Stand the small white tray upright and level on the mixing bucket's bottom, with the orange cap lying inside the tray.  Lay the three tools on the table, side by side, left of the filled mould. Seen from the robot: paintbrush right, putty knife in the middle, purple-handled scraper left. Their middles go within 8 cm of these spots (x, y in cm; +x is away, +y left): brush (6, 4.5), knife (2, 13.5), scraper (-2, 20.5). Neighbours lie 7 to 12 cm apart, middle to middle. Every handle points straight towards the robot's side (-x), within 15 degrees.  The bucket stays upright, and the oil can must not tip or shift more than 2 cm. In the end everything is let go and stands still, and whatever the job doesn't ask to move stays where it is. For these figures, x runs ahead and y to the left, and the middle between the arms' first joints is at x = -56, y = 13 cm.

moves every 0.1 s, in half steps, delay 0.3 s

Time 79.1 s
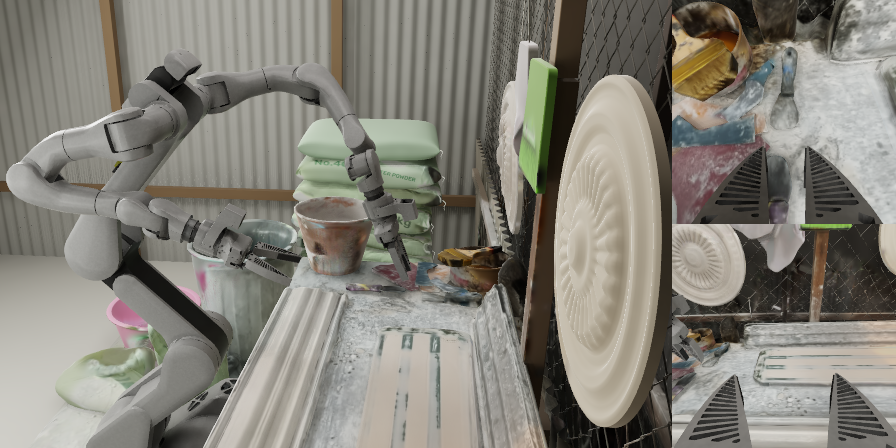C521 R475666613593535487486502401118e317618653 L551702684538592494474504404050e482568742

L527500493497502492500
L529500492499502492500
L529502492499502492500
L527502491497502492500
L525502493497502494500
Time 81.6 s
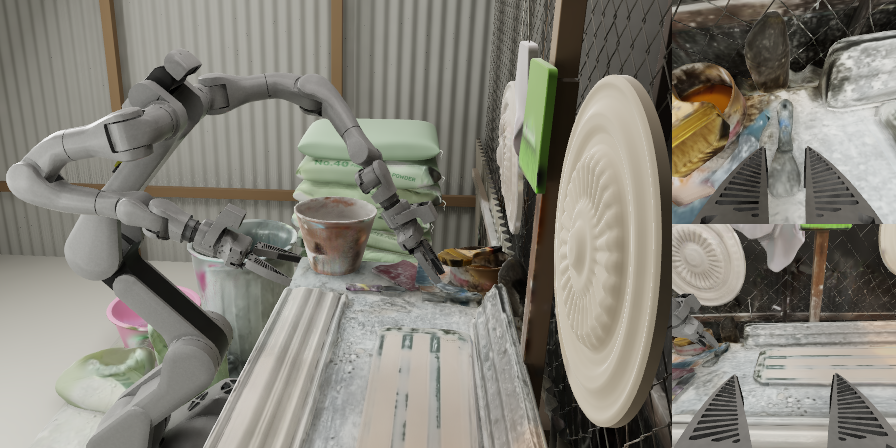C521 R475666613593535487486502401118e317618653 L573701678555582485467504406050e483575739

hold
hold
hold
hold
L506510501
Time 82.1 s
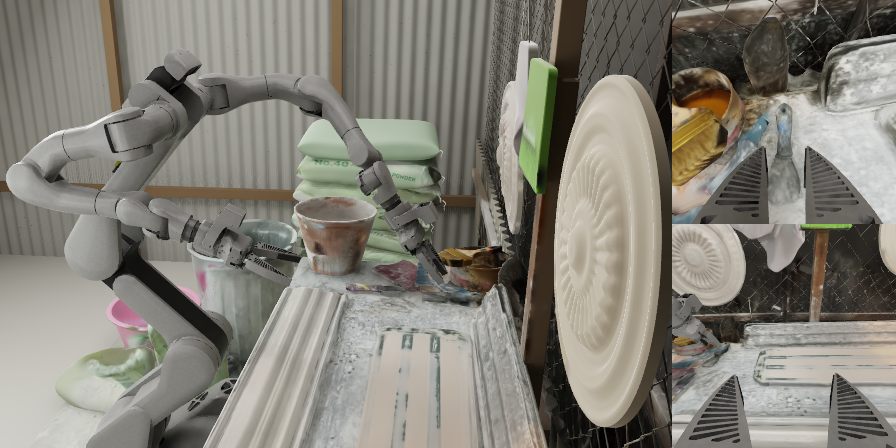C521 R475666613593535487486502401118e317618653 L574701677556581484467504406050e483577738

L514520498
L518526496
L509522495
L509520495498500500496
L511520495
L512520497
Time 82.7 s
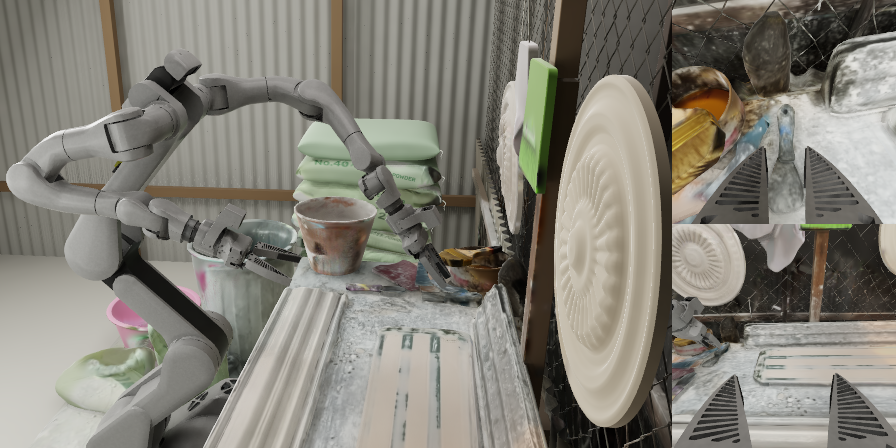C521 R475666613593535487486502401118e317618653 L577705677557581484467505406050e483580736

L509518495
L507516495
L507516495
L508514497
L506512497
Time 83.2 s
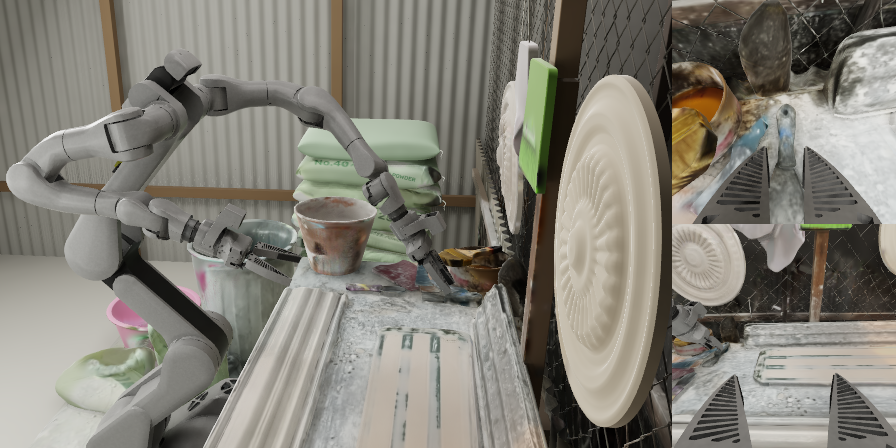C521 R475666613593535487486502401118e317618653 L580709676557581484468504405046e483584732

L506512497
L505510495
L503510496
L503510496
L504510498
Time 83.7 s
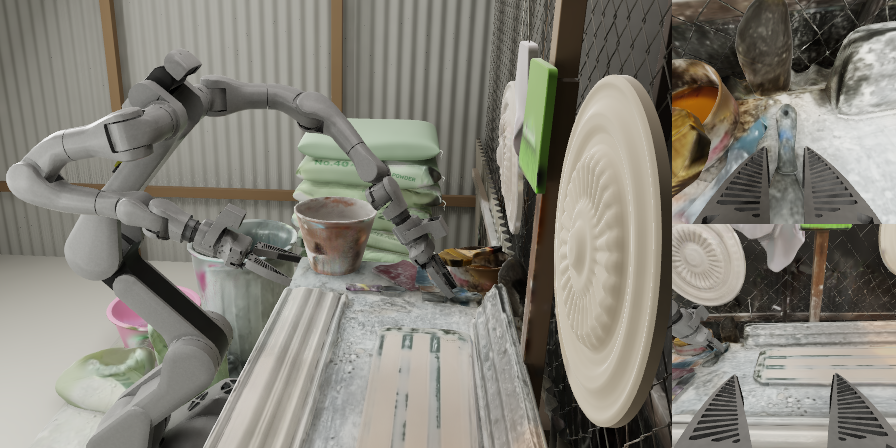C521 R475666613593535487486502401118e317618653 L582712676557581484468504405046e482587730

L504508498
L504506498
L504506498
L504508498
L503510496
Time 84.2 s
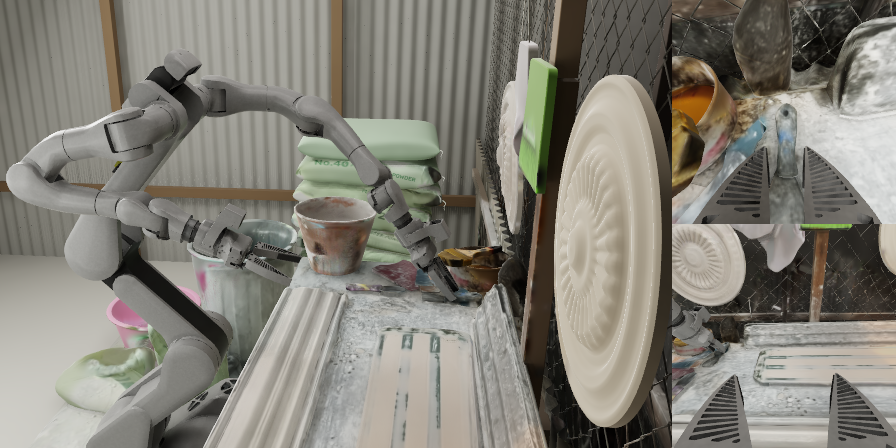C521 R475666613593535487486502401118e317618653 L583714675557581484468504405046e482590727

L503510496
L503508496
L502506498
hold
hold
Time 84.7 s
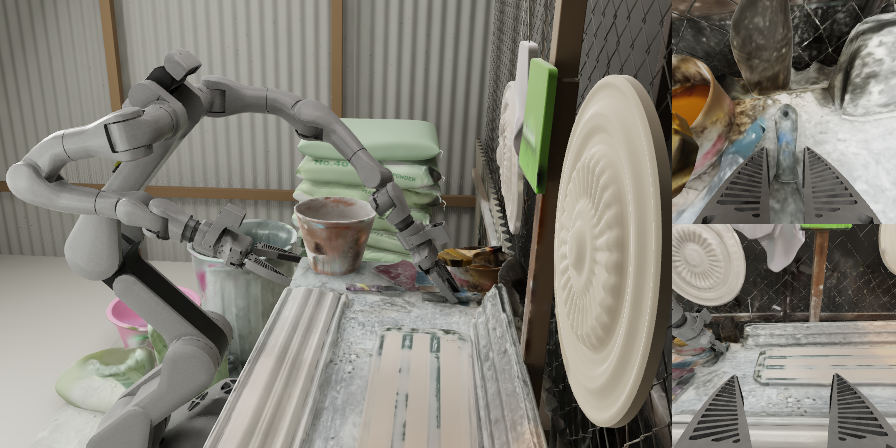C521 R475666613593535487486502401118e317618653 L585716675557581484468504405046e481592725

hold
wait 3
L500500500500498500460
L500500500500498500460
L500500500500498500472
L500498500500500500473
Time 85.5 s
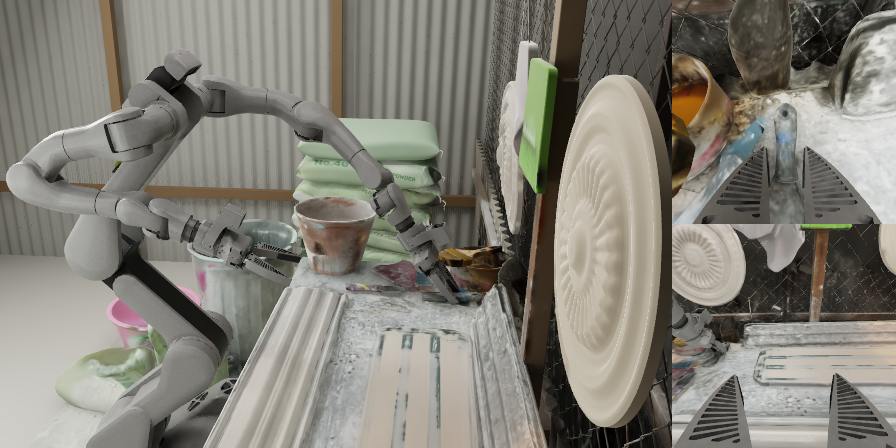C521 R475666613593535487486502401118e317618653 L584716675557581484467504406028e481593724

L500498500500500500473
hold
L496488500
L490478501
L492468503
L494464503
L494464503
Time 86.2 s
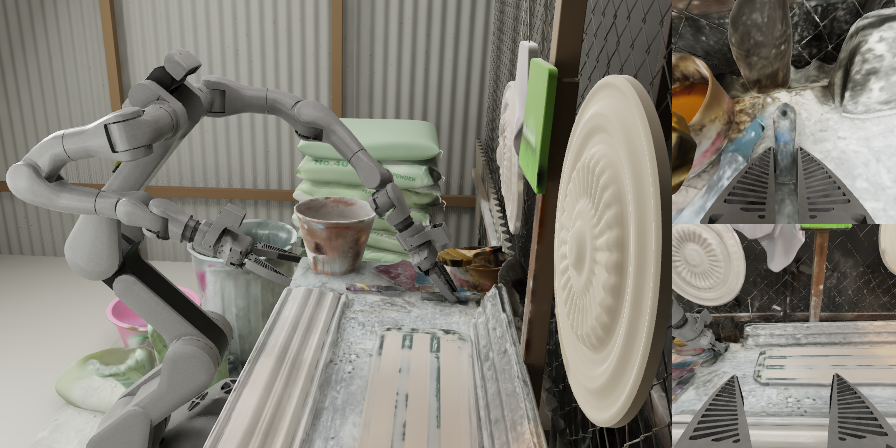C521 R475666613593535487486502401118e317618653 L583715675556581484467504406027e481591726

L494470501
L494472503
L492470503
L492466501
L492464501
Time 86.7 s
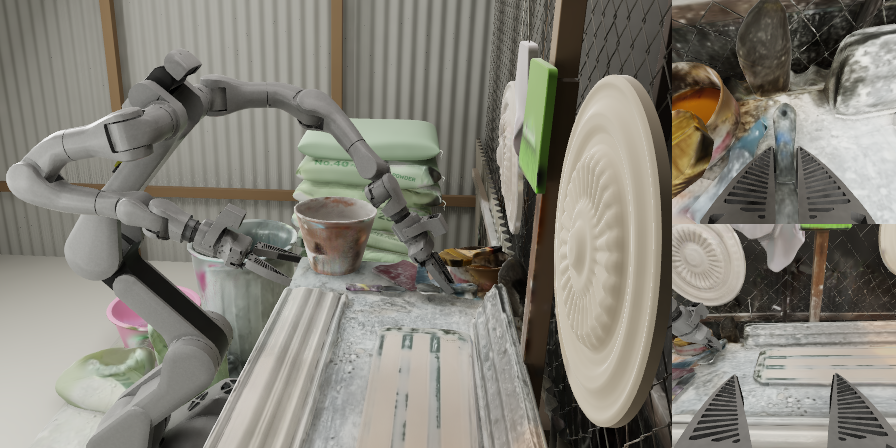C521 R475666613593535487486502401118e317618653 L581709676556581484467504406027e483584731

L492466501
L496476500e501488524
L500486500e502498516
L501502506
L499504504
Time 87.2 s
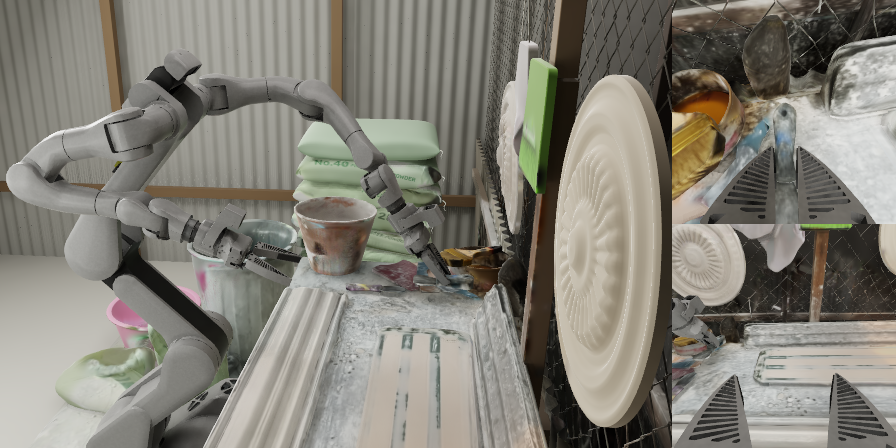C521 R475666613593535487486502401118e317618653 L578701676557581484468504405027e483579736

hold
hold
hold
hold
hold
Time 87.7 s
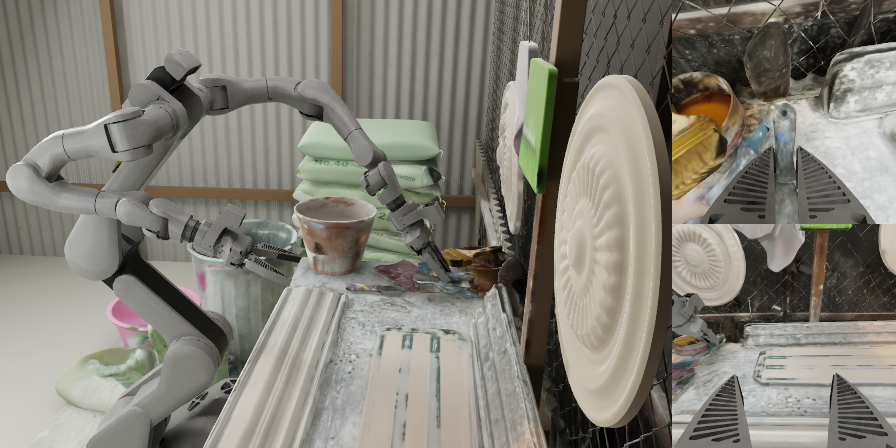C521 R475666613593535487486502401118e317618653 L578701677557581484468504405027e483578737

L488498499502504504505
L476496499507508507500
L473490495509510507500
L479490493507508505500
L477490493507508505500
L473492495507508507500
L469490494507510509500
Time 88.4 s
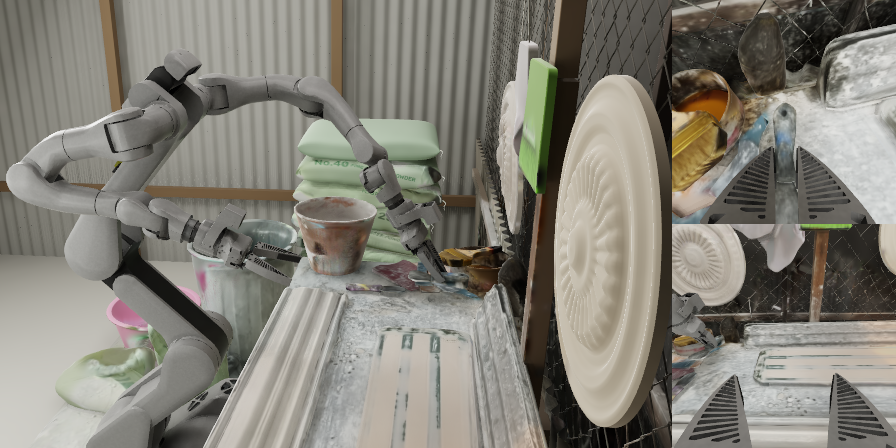C521 R475666613593535487486502401118e317618653 L574701677552584486462508408027e483576737

L469490494507510509500
L477488495507508507500
L477490495507510507500
L475490495505510507500e498490498
L473488495507510507500e498490498
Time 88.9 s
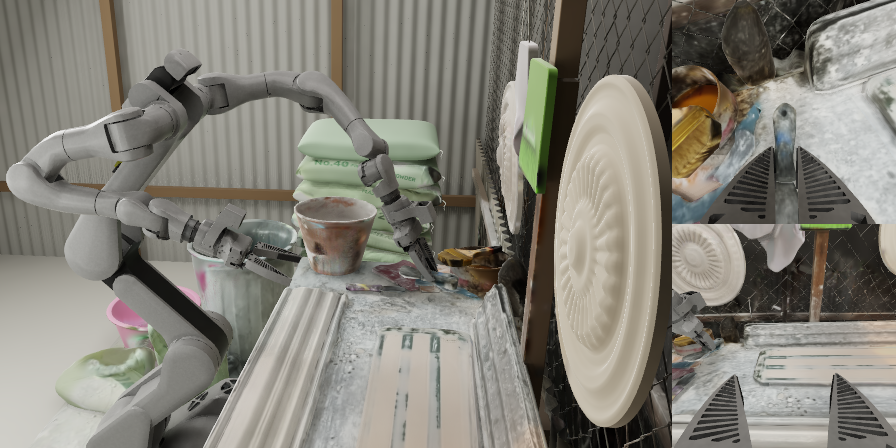C521 R475666613593535487486502401118e317618653 L566700677546588488454512412027e482572735

L473490497507512507500
L480492498507510505500
L481490496507510505500
L477490497507512507500
L475490497507512507500
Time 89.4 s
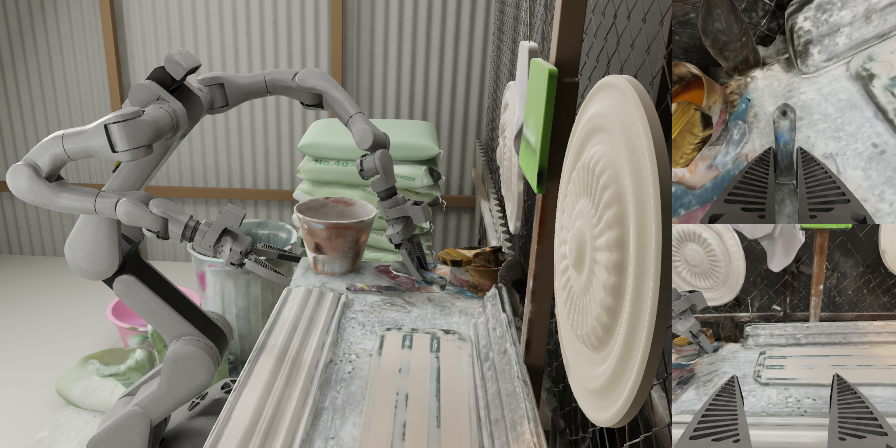C521 R475666613593535487486502401118e317618653 L559699676538592489445513418027e482569733

L475490497507512507500
L479492496507510507500
L479492496505510507500
L475494497505512507500e497496492
L473494497507512507500
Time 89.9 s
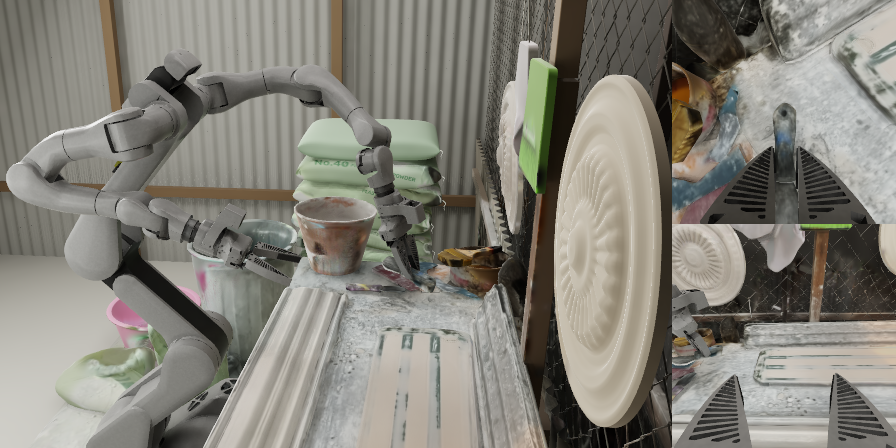C521 R475666613593535487486502401118e317618653 L552698676530595492436514425028e481567730

L471496495505512507500
L475496493505510507500
L477494495505510507500
L475494495505512507500
L473496497505512507500
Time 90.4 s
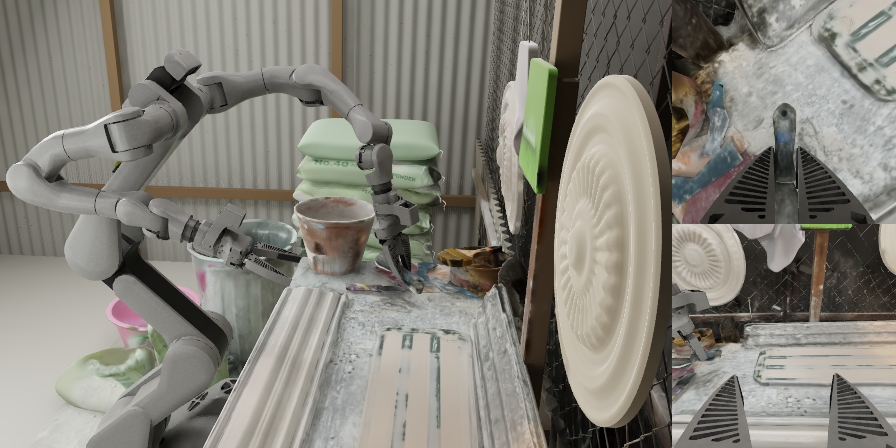C521 R475666613593535487486502401118e317618653 L545698676523597494428513432028e480566726

L473496497505512507500
L477496497505512507500
L477494497503512508500
L475494495503512508500
L473496497505512507500
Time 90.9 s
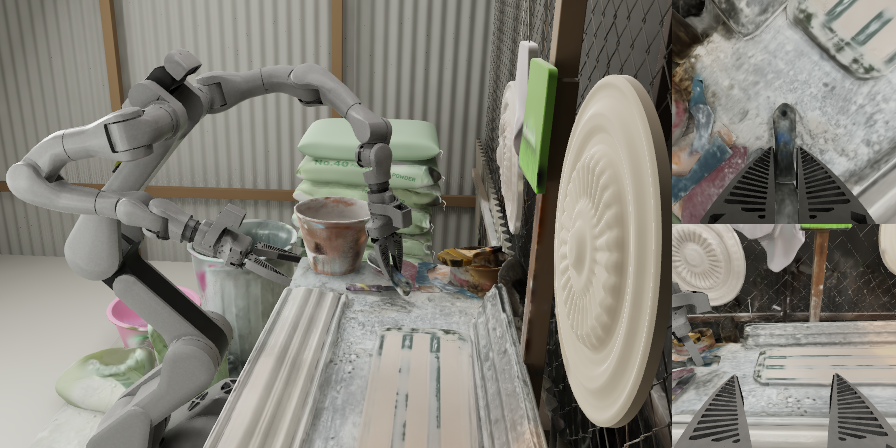C521 R475666613593535487486502401118e317618653 L538698675515599497420510441028e478566723

L483496496507546505500
L498496496508580501500
L495494491510598499500
L491492489510602499500
L490492487508596501500
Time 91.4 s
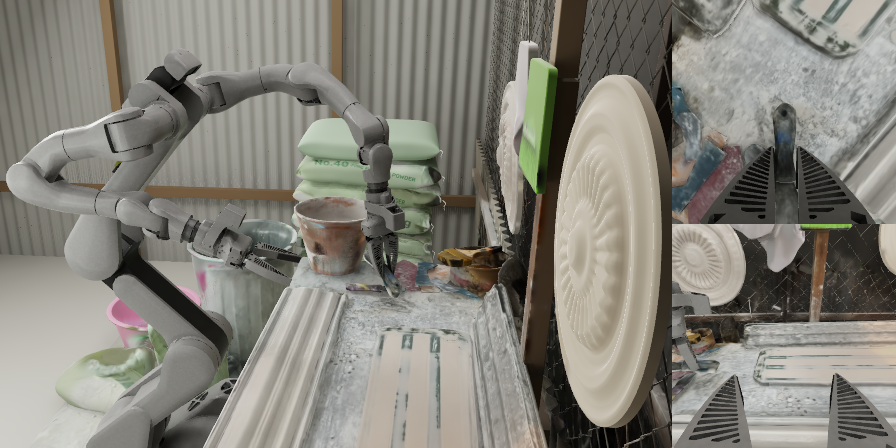C521 R475666613593535487486502401118e317618653 L534698676510599499406509468028e477564720

L494492487508594501500e500484516
L495494489508594499500e505492522
L493498493506592501500
L494498497508594501500
L497494494508594501500
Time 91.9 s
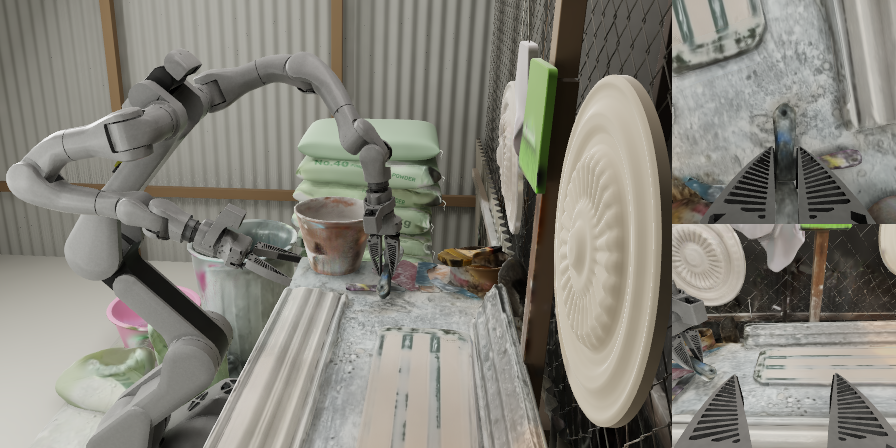C521 R475666613593535487486502401118e317618653 L534698676511599500416510553028e475559720

L497494494508594501500
L495496495508594501500
L493512493506562501500e508524501
L493524495502532502500e510528501
L494524499500514502500
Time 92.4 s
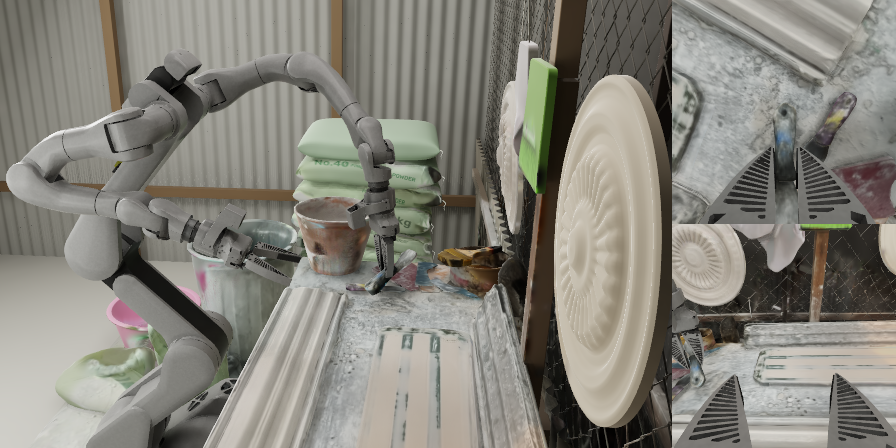C521 R475666613593535487486502401118e317618653 L534697676511599499484503599028e476560721

L498522500500514500500
L500526496502518500500
L498530498502520500500
L495520495500512500500
L500516496
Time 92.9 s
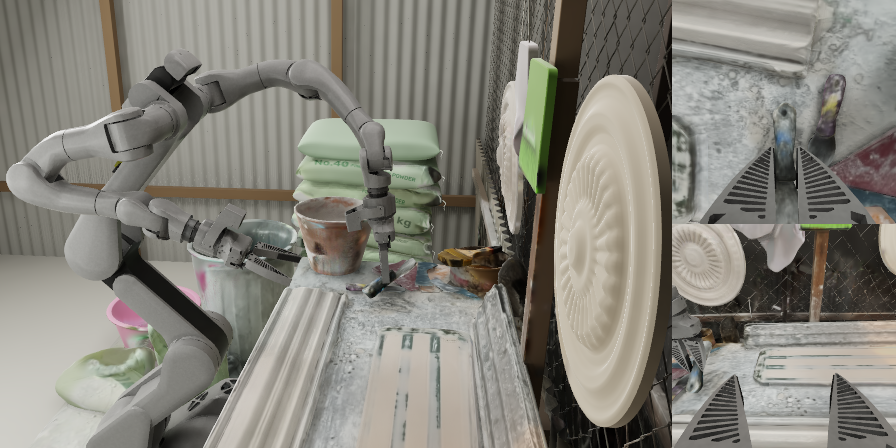C521 R475666613593535487486502401118e317618653 L533703676511599499504500600028e477565720

L505518495500504502500
L504522498
L498518496
L496518497
L500518496
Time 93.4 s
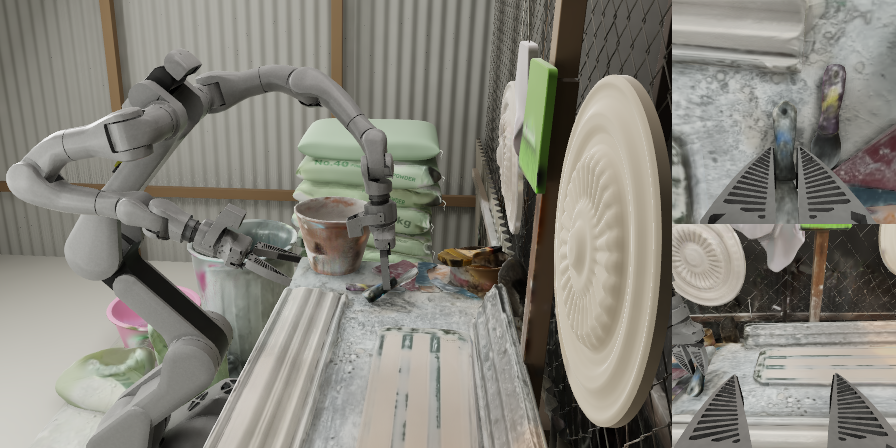C521 R475666613593535487486502401118e317618653 L535707676511599499511500599028e478570718

L502516498
L500516496
L500512496
L500510496
L500510498
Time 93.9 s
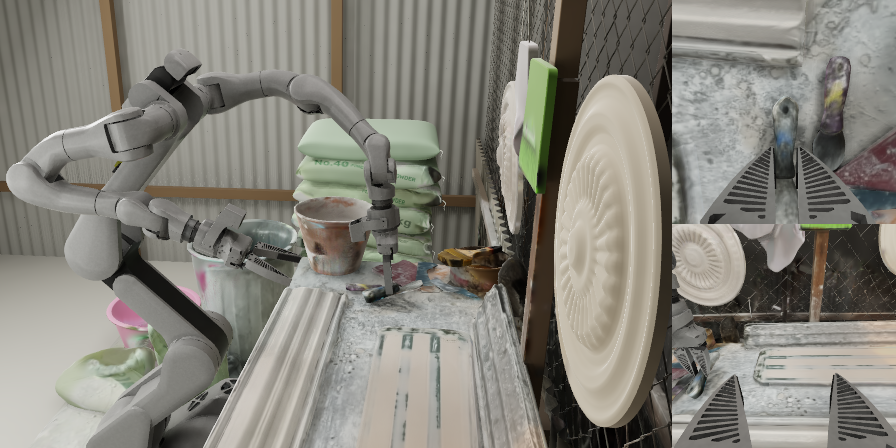C521 R475666613593535487486502401118e317618653 L537710676510599499511500599028e478575716

L500512498
L500512498
L501510496
L501510496
L500508498e502508502
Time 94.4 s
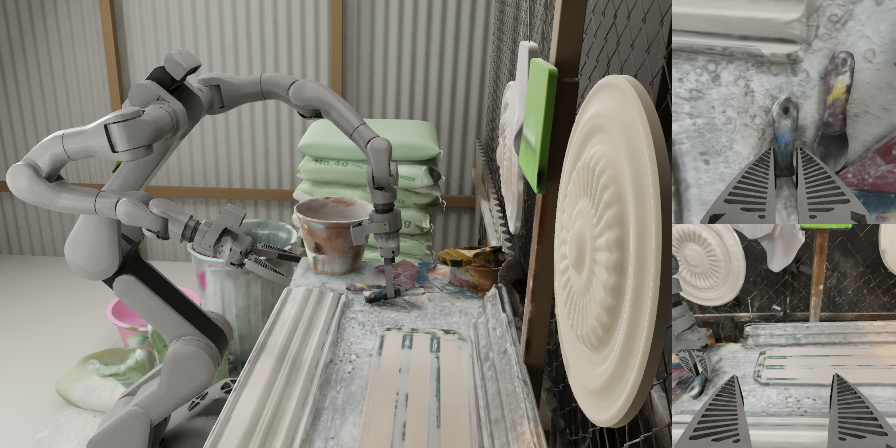C521 R475666613593535487486502401118e317618653 L537713676510599499511500599027e478578715

L500508498
L500508500
L502510500
L502510498
L502510498
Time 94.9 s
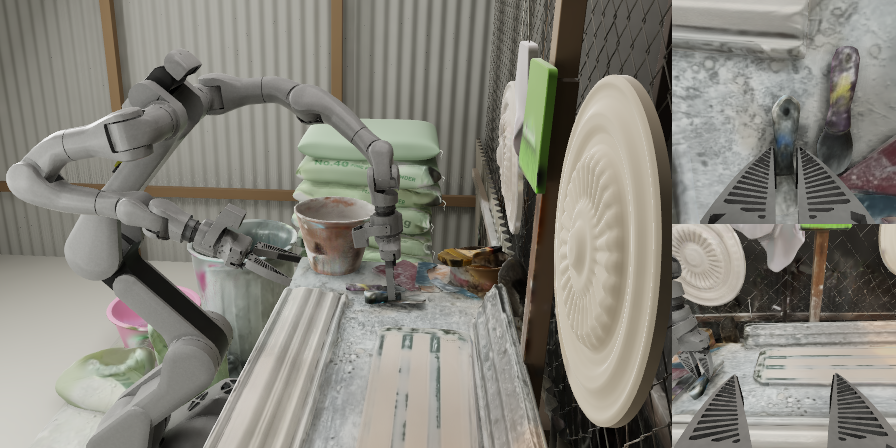C521 R475666613593535487486502401118e317618653 L538714675510599499511500599027e477581715

L500506498
L500504498500502500520
L500502498500502500520
L498500496500500500514
hold
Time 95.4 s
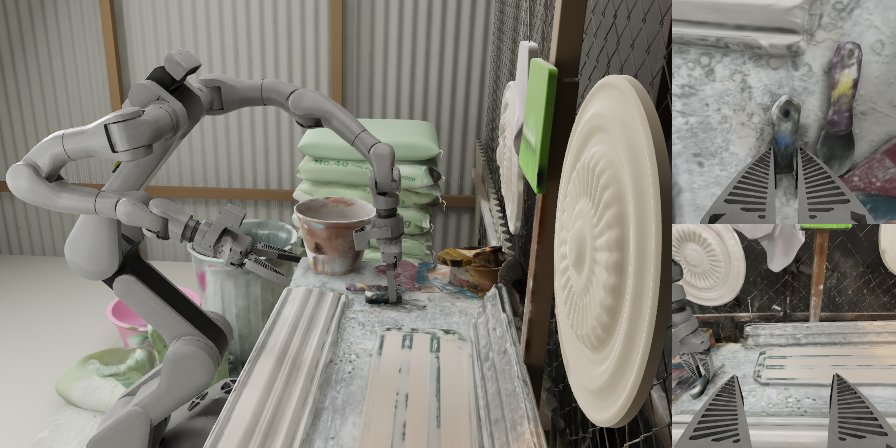C521 R475666613593535487486502401118e317618653 L539716675510599499511500599032e477584714

hold
hold
hold
hold
hold
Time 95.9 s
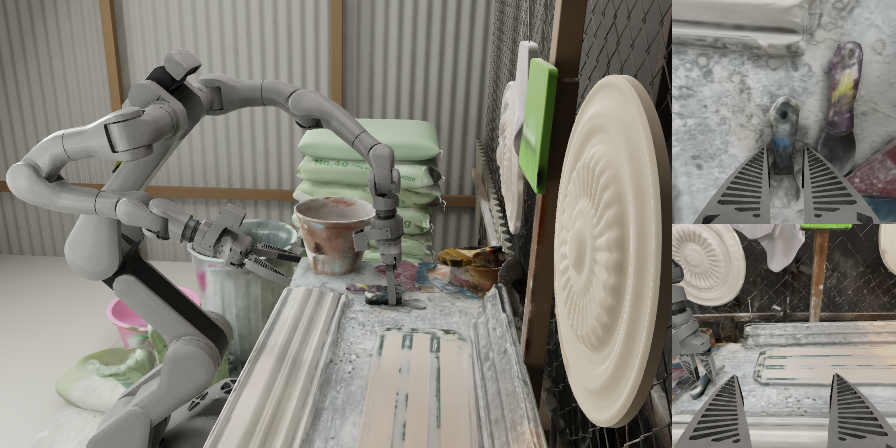C521 R475666613593535487486502401118e317618653 L539716675510599499511500599045e477583714

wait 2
L498488500
L498476500
L500470502
L500468502
L500468502
L502476502
L509478505500498496500
L511478509500496496500
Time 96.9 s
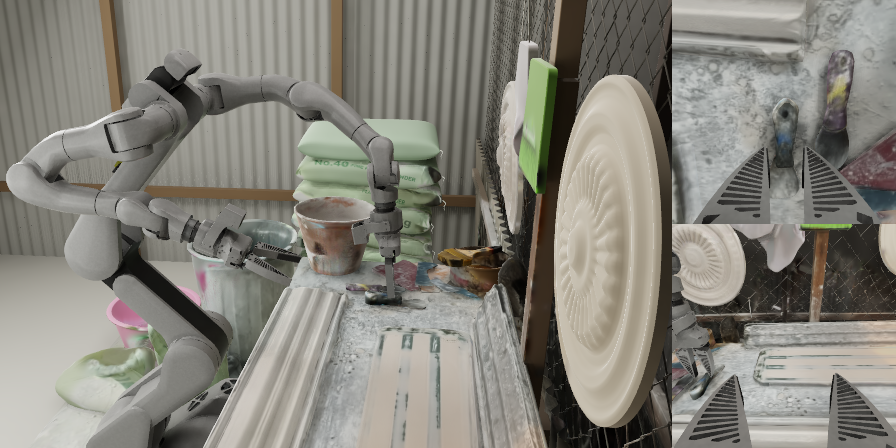C521 R475666613593535487486502401118e317618653 L538711675510600499512500599045e478578715

L516474512498494496500
L518474516498494496500
L516474516499494494500
L516474512499496494500
L518480514497494494500
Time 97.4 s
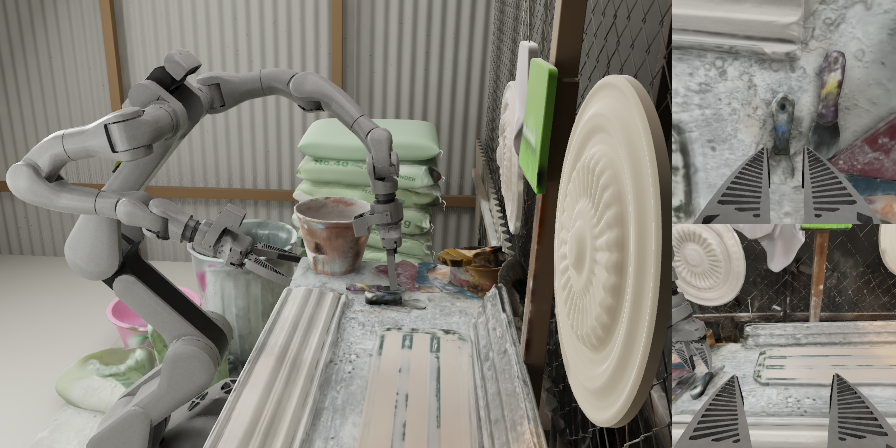C521 R475666613593535487486502401118e317618653 L540704677512599499509500600045e478571719

L524484515497492494500
L524486517497492494500
L524488517497492494500e505490526
L524488517499492494500e505490526
L527490523499494492500
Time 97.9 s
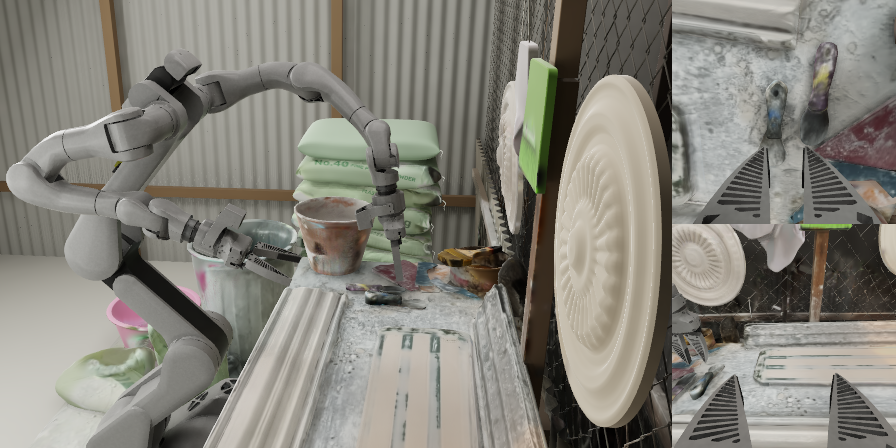C521 R475666613593535487486502401118e317618653 L544700680517598498503501600045e478566723

L523492523499494492500
L527488521499494492500
L528488519497494492500
L527488519497494492500
L527488521499492492500
